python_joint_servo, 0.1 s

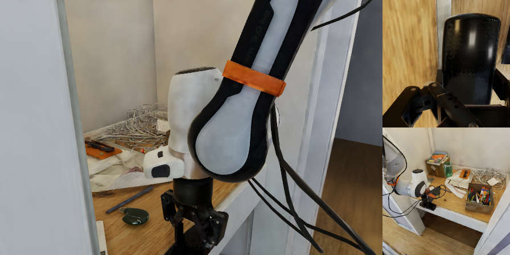R joints 5 22 5 -141 -5 163 -79, 464 96 21, 0 1 -100, -100 -7 0, 62. Camera 202 413 413, 60 -72 -33, -77 -64 0
arm.servo_j([0.090, 0.382, 0.085, -2.465, -0.096, 2.846, -1.373])
arm.gripper.move(0.062)

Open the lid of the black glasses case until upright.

arm.servo_j([0.109, 0.394, 0.074, -2.462, -0.110, 2.855, -1.352])
arm.gripper.move(0.022)
